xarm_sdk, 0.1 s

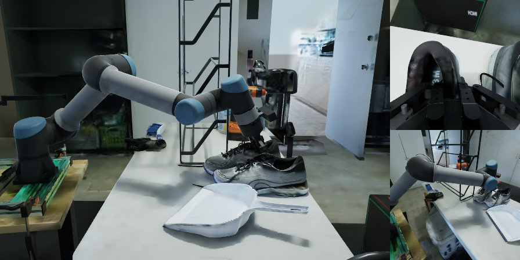R 852 -327 62, 43 4 -90, 2 -100 -3, 10. Camera 462 -1319 447, 14 95 -27, 99 -15 0
arm.set_servo_cartesian([851.8, -327.2, 62.1, -178.0, -25.2, 0.5])
arm.set_gripper_position(98)

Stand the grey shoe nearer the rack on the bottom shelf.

arm.set_servo_cartesian([843.0, -326.2, 90.3, -177.9, -25.0, 0.5])
arm.set_gripper_position(0)
